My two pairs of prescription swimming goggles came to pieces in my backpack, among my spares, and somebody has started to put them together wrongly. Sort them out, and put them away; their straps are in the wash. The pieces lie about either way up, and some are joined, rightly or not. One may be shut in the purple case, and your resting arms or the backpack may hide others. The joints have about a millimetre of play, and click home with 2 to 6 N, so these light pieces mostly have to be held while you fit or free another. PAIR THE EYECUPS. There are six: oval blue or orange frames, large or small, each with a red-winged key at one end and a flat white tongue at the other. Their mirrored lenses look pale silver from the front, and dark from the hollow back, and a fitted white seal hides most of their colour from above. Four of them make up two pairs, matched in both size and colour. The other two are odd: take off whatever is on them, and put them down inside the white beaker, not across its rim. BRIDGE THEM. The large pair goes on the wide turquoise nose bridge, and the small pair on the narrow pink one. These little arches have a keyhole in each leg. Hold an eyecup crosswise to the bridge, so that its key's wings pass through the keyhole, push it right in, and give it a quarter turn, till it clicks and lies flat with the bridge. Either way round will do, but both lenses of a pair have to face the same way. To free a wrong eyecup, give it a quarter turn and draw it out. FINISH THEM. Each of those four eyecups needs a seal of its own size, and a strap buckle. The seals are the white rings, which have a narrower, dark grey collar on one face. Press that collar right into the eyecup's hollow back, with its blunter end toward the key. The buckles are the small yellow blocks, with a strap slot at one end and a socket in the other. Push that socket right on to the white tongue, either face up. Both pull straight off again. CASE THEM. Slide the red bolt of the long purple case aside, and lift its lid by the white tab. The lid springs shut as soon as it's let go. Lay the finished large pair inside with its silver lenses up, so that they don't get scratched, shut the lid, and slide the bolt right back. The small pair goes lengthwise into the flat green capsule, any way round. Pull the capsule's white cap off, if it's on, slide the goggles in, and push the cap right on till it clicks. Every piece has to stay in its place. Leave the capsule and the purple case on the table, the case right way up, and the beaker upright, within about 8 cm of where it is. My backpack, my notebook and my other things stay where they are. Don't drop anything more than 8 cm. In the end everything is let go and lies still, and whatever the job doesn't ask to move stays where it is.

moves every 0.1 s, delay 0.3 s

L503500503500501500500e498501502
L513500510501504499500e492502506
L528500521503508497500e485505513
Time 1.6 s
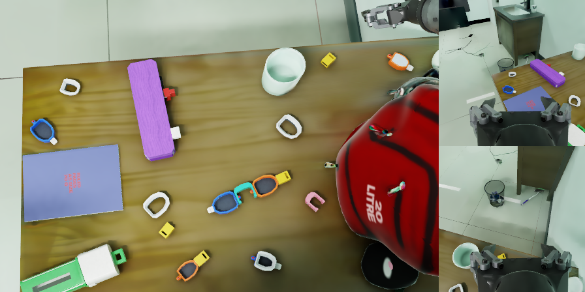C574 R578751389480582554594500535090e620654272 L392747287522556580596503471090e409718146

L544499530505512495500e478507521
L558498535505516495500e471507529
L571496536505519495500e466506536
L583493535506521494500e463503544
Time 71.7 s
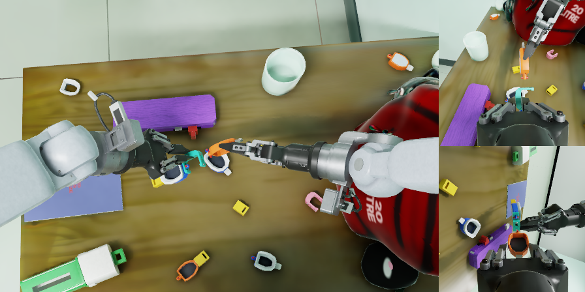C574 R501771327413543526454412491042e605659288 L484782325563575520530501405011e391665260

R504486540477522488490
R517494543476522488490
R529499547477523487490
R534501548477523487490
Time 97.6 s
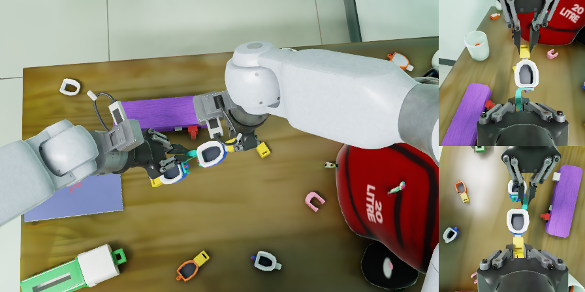C574 R505771327490599497469500595020e573643290 L484782326563575520530501405011e391665260

R498501498e503504503
R498501498
R498500498 L502499500
R498500498
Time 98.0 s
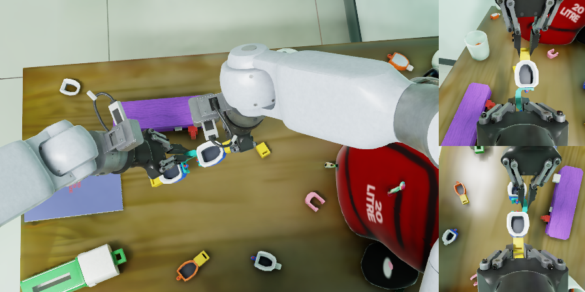C574 R504772327490599497469500595020e572644291 L484782326563575520530501405011e391665260

R498500498
R498500498
R498500499
hold
hold
L501498500
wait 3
R500500499
R501499499
hold
R501499500
R501499500500499500514
R501499500500499500514
R501500500500500500512
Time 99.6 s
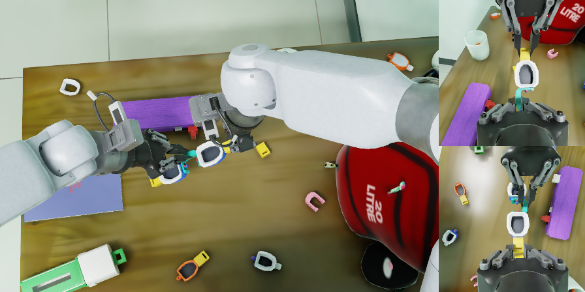C574 R504772327490599497469500595020e573644291 L484782326563575520530501405011e391665260

R503500501 L494506499
R503500501 L494506499
R502500501 L496504500
R502500501 L497503501
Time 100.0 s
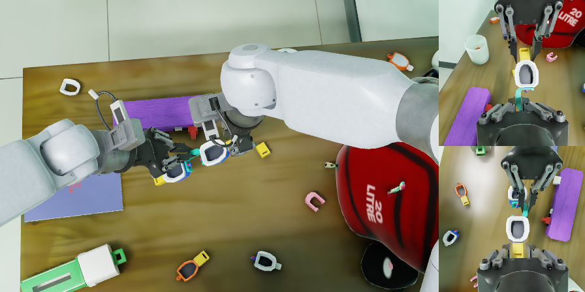C574 R504772327489599496469500595032e573644291 L485781326564574520529501404011e391665260

L499502500
hold
R501494500
R501488500
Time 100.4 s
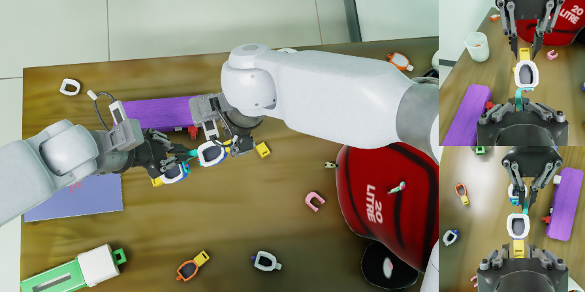C574 R504772327489599497469500595032e573644291 L484781326563575521530501405011e391665260

R500480501503493502527 L500498499500500495490
R498476501505487504527 L501496500501498490490
R497482500510474507519 L499493501503495481490
R497491501515464509505 L500489500504494473490
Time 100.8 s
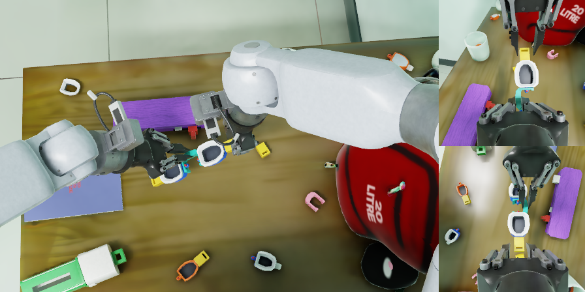C574 R505768327489599498465498594040e575642289 L485781325565573520529500404011e389668258

R499497497516460508500e533501490 L497492499503493472490
R500499496516459507500e532503491 L498492500502493473490
R497499495516459507500 L499494500501495482490e491529491
R499499496517459506500 L497498501501497491490e494520493
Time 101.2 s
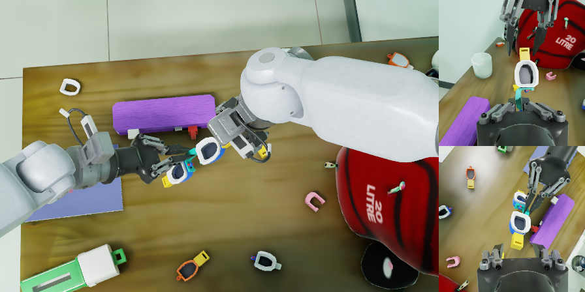C574 R504762329476597510427476564059e584639283 L486777325584546529535495407011e382678252

R500499496517458506500 L500495503502499495490
R501500495517458505500 L499497504
R500501495516459505500 L499497505
R499503493515458506500 L499497506
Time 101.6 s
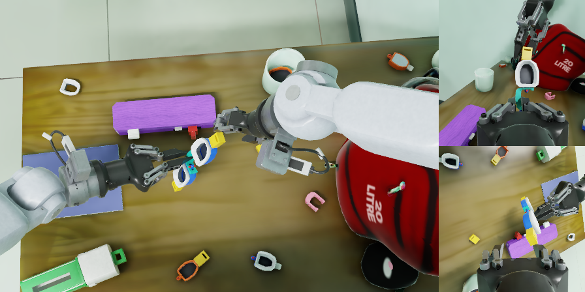C574 R502760329458590515409458501059e596642280 L486776324590530533538489408011e379687249

R500503495514459507500 L499496506
R500501496513460508500e516522506 L499496506
R500501496513461510500e509520508 L499496506
R501502497513462512500 L499497505
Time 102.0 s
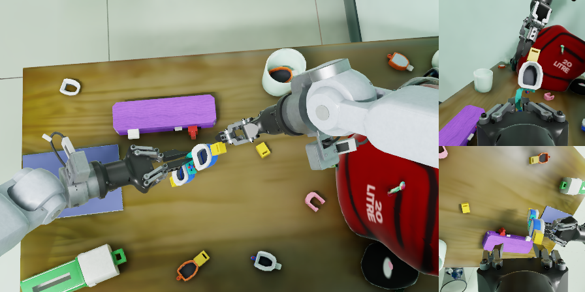C574 R502759329443582507433459438059e607649280 L486776324590529533537489408012e379688249

R502503498511465515500 L499498504e498504495
R499501499511466517500 Le497504495
R500499506513470519500 L501503494499501500489
R498499506512472521500 L501503494499501500489
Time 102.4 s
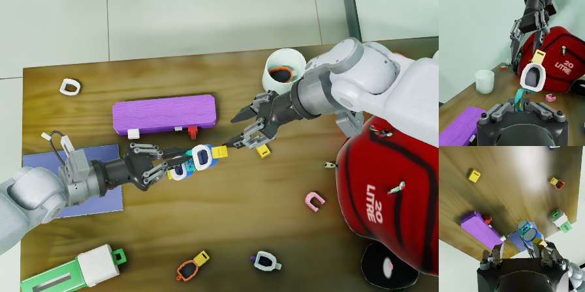C574 R501758325431570485488468406059e611660285 L485774327589528535539491409011e379688249

R493505503508481516500e487526520 L502502495499501500489
R488509501505488511500e485519517 L501502497
R489508497502494505500
R491508498
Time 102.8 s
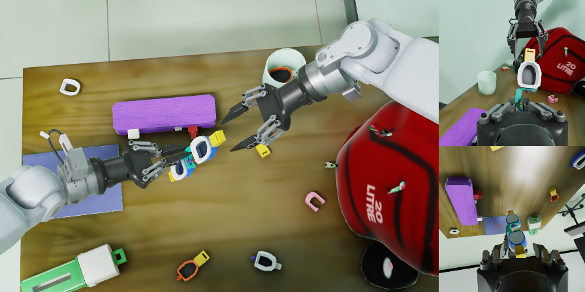C574 R501758326423554466532487406059e609670292 L485775326589528534539490408011e378689248

R494503499
R497501498
hold
hold
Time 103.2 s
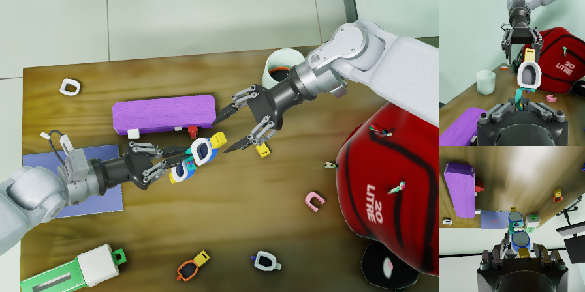C574 R497761325423551463537490408059e605674295 L485775325590528534538490408011e378689248

R498502497502501503500
R497504495504502505500
R493507490504503506500
R488510487504503506500
R487511487502501503500
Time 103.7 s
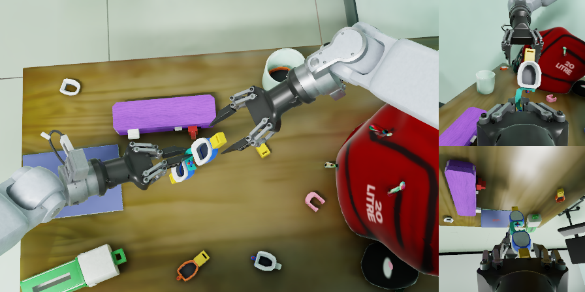C574 R497761325420550466536495407059e607675295 L485775325590528534538489408011e378689248

R488509490
R491505495
R495503497
R498501499500500500460
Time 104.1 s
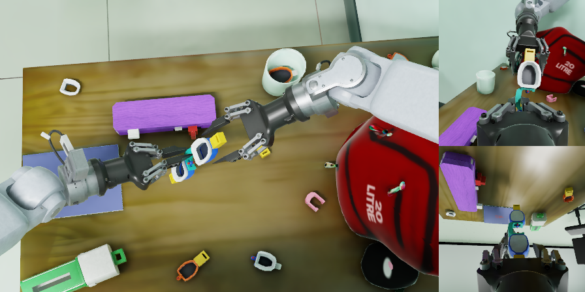C574 R492765321417547470534500406059e608677294 L485775325590528534538489408011e378689248

R499501500500500500460
R499500499500500501460
R499500499500500501460
R499500500500500500460
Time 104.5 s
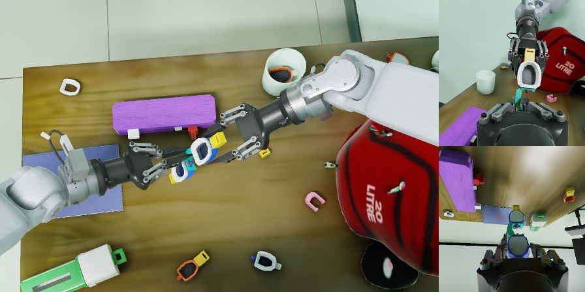C574 R491765320417547470534500406042e607677295 L485775325590529534538489408011e378689248

R500500500500500500460
hold
hold
hold
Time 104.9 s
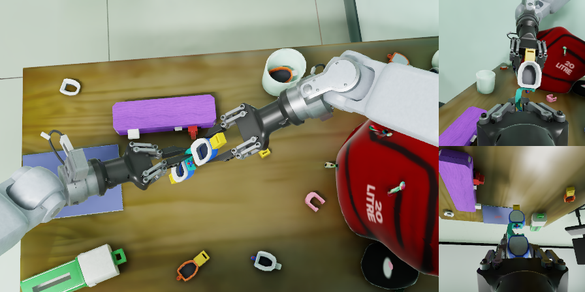C574 R491766320417547470534501406042e607677295 L485775325590529534538489408011e378689248

hold
L500499500500500500514
L500499500500500500508
L500499500500500500505
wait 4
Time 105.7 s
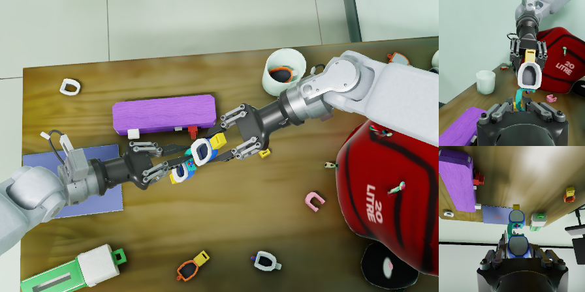C574 R491766320417547470534501406042e607677295 L485775325590529534538490408018e378689246

hold
L495499498
L489497496
L477495493500499501500
L469493491500498501500
R499498498495504496490 L468503498500489502500
R498496497491508492490 L471514504499481503500e489513458
R497492493484515485490 L477526506498474504500e493514467
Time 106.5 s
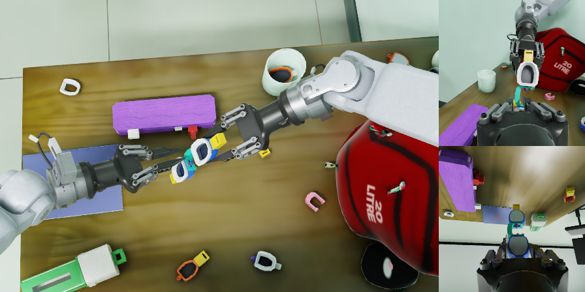C574 R491766320417547470534501406042e608676294 L477772323589529535539489409018e375690238

R497490490478521479490 L479533511498469504500
R496490486475523478490 L484537508497469504490
R496492485474526479490 L484540507497469505490
R497498485472528481490 L486539507497470505493
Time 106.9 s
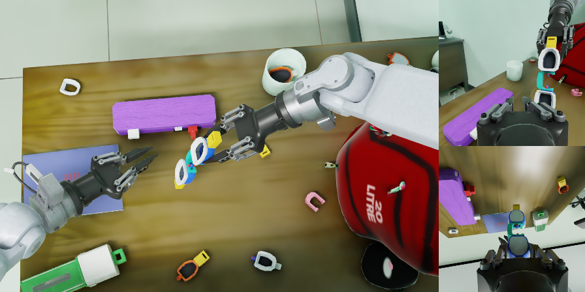C574 R489763319422557477509473404042e607669292 L464781329567535565571493430018e373693229

R496501485472529483490e479473497 L486540507497469504500e518529555
R496509486471529485490e473475501 L490535506498474503500e520537548
R498515487469530486490 L492531505498478502500
R500523488467531488490 L495518504498488502500
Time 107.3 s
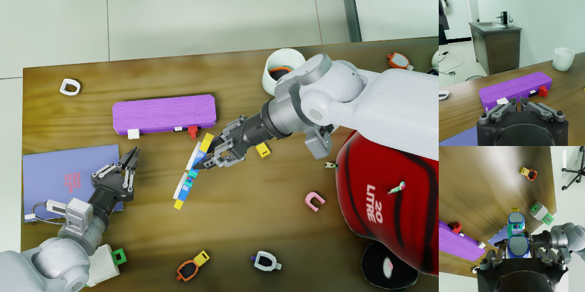C574 R486761314431570481460441430042e602658290 L453796334526540588596499473006e376699242

R499526489467530490490 L502507501
R499533490465529491490 Le497507493
R499537491463528492490 Le497508491
R500542492461527493490
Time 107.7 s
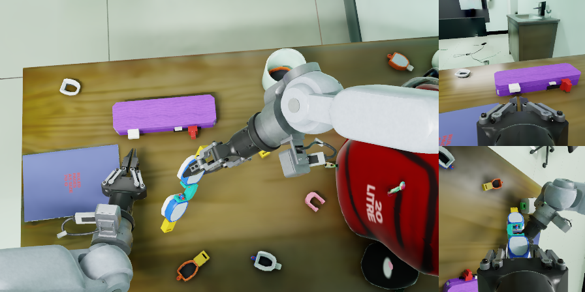C574 R484768310434571478429430489042e591655293 L452804336508542590600501491006e382708254

R500544492461526494490e495549524
R500547492460524493490e502561523
R497546492459522494490
R495544496466518496490 Le497506492
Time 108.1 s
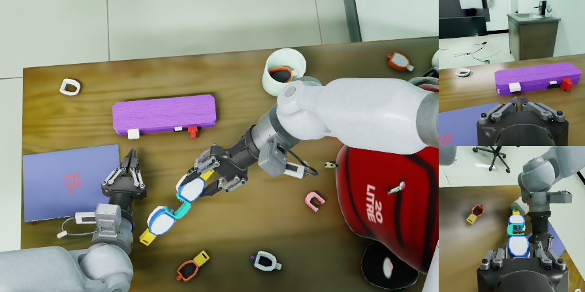C574 R483784306430563466431452554042e583666301 L452804336507543590600501491006e381710252

R499544497473514496490e508566507 Le497506492
R501535499484508497490e515554501
R498523502494504500490
R497511504
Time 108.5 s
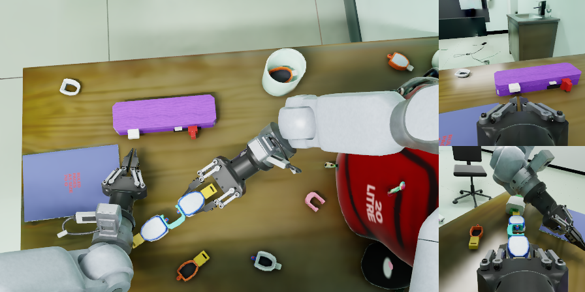C574 R483802302425550457448495585042e582688307 L451804336507543590600501492006e381710252

R500506501e508514497
R500501501500500500514e509510497
R499500501500500501508 Le499504495
R499500501500500500507 Le499504496
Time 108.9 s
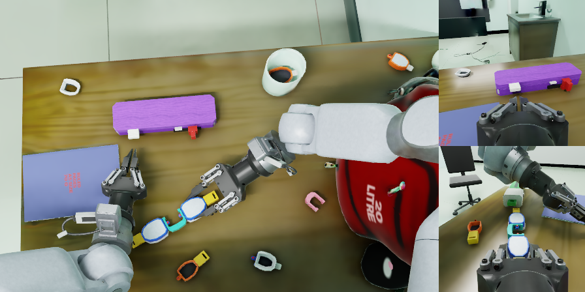C574 R483809302424548457450499587042e585699307 L452804336507543590600501492006e380711251

hold
hold
hold
hold
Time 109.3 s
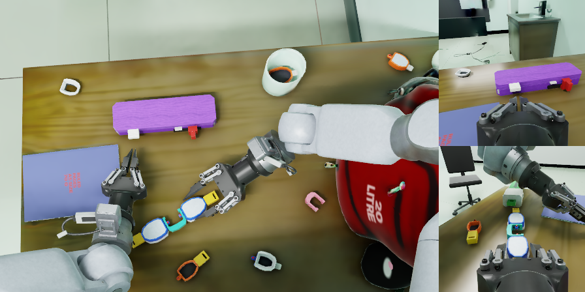C574 R482808302423547457451500587049e587701306 L451804336507543590600501492006e380711250

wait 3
R501494500 L500503503
R501487500 L500506507
R500480499503500495500 L500511514
R500478496505500491500e506465497 L499513519
R499485492510499484500e496455498 L498509519e503508503
R499497490513499478500 L498504516e501507499
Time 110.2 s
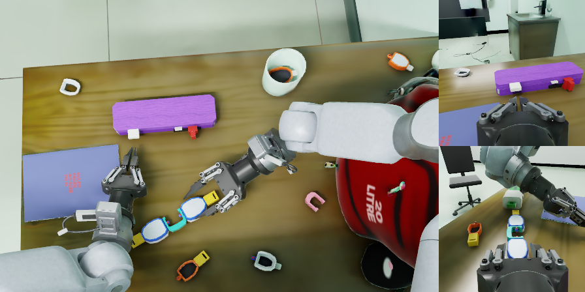C574 R483805303425551458452500587049e587695306 L451807338508543590600501491006e381713251

R498500486513498476469 L499499509
R501503486513498475469 L499495504
R501502489510498481478 L501489501
R499499491507499487494e487493500 L501484502
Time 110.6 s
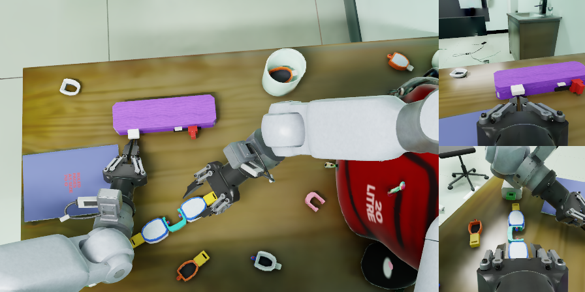C574 R483803301443577469452500588040e582679305 L451809344507543590600501491006e382714252

R500500497504500494500e505508502 L501479505499501499500
R495498496 L501476506498501500500
R499500498 L500472511497500500500
R499499498 L502472514495500500500
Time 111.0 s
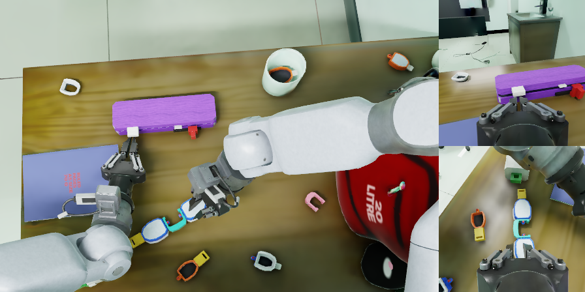C574 R483803298461590479451500587019e573671305 L451805345508544589600501491006e381712251

R499499498e513514502 L501471520495500500500
Re515516502 L501473523496500500500e498491498
R498500498 L500477525496500500500e500494502
L499481527495499500500
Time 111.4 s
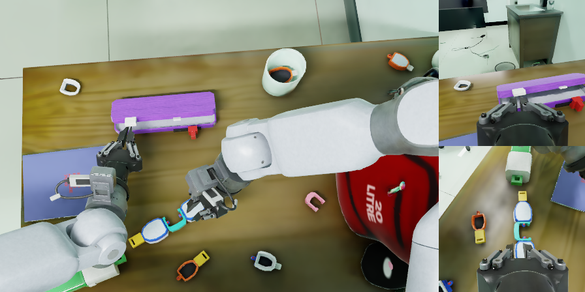C574 R483803299462590479450499587019e575673305 L450796349508552585600501491006e379706249

L498485529495499501500
Re512513501 L500488530495500501500
Re513515501 L499493524497500500500
R498500499 L499495519498500500500
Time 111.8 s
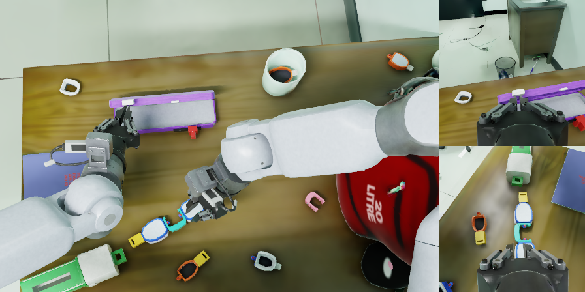C574 R483803298461589478451500587019e578676306 L450790358507559580600501491006e379703251

L499499510
L500496506
L501498502
Re507508500
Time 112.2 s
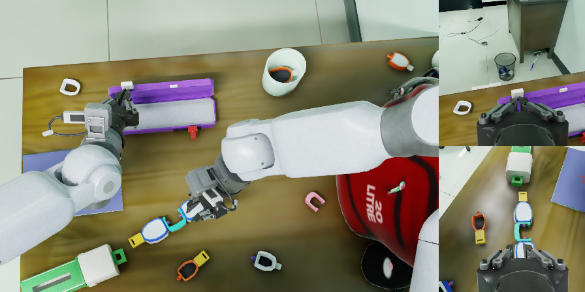C574 R483803298461589478451500587019e580679306 L449789365507563578600501491006e381702254

Re506507500
hold
hold
hold
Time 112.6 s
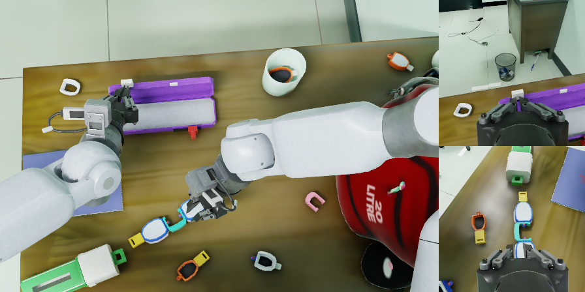C574 R483803298461589478451500587019e581680306 L449788365507563578600501491006e381702255

hold
hold
hold
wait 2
R496501497
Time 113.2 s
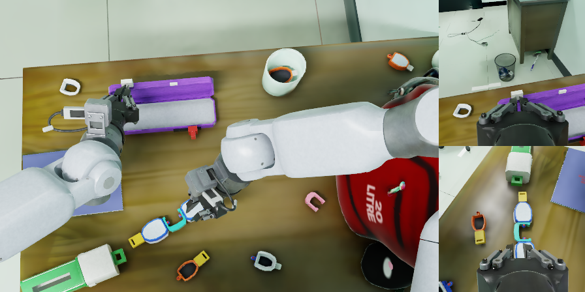C574 R483803298461589478451500587019e581681306 L449788366507562578600501491006e381701255

R492502494
R485507491
R482511489500499500500
R486512491
R491512495e496520503
R496507498e502515502
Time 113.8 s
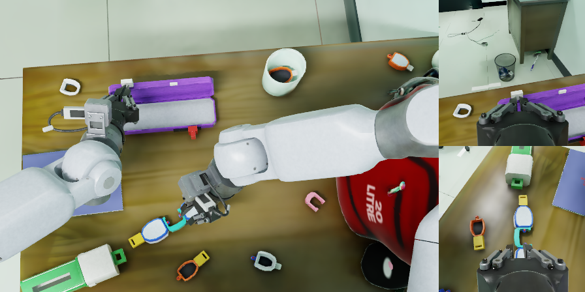C574 R478806295461590478450500587019e578683307 L449788366507562578600501491006e381701255

R498502498
hold
hold
hold
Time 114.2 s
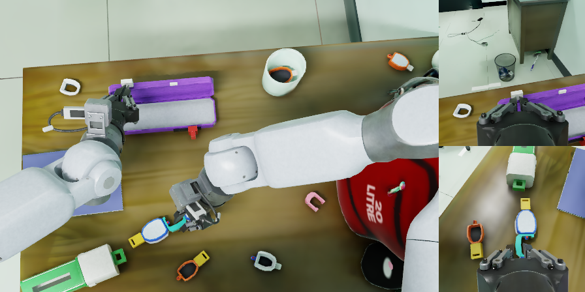C574 R476809293461590478450500587019e576688308 L449788366507562578600501491006e381701255

hold
R500500500500500500481
R500500500500500500481
R500500500500500500490
R500500500500500500490
R500500500500500500490
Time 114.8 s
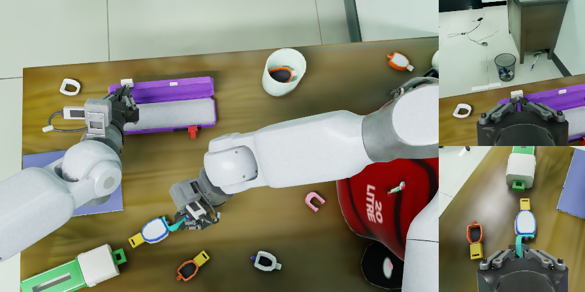C574 R476809293461590478450500587011e576688308 L449788366507562578600501491006e381701255

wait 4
R500493500
R500486500
R498477507500501500490
R497472513500503500490
R494479534501508500490
R493489549501511500490
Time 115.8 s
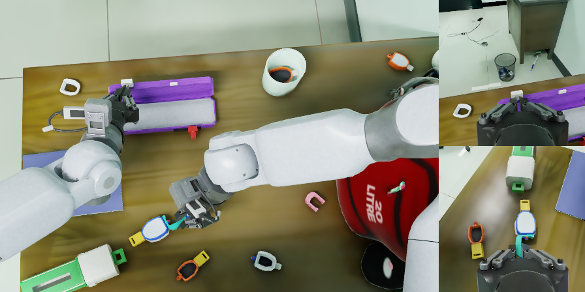C574 R476805294462590478451500587011e577686308 L449788366507562578600501491006e381701255

R492496560501513500490
R491498561501514501490
R491499561500515501490
R492499560500515500490
